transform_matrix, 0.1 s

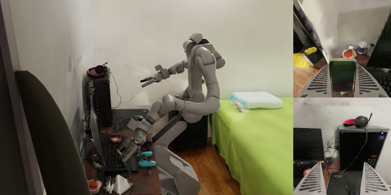R 353 -267 380, 92 -2 -39, -1 -100 3, 119. L 545 534 209, 66 28 -69, 34 -94 -6, 77. Camera 549 1780 1007, -11 -93 -34, -99 11 0
right matrix: 0.395 -0.011 0.919 0.353 0.020 -1.000 -0.020 -0.267 0.919 0.026 -0.395 0.380; gripper: 0.119
left matrix: 0.665 0.343 0.664 0.545 0.201 -0.938 0.283 0.534 0.719 -0.055 -0.692 0.209; gripper: 0.077

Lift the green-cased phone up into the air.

left matrix: 0.663 0.338 0.668 0.546 0.197 -0.939 0.281 0.531 0.722 -0.055 -0.690 0.210; gripper: 0.070
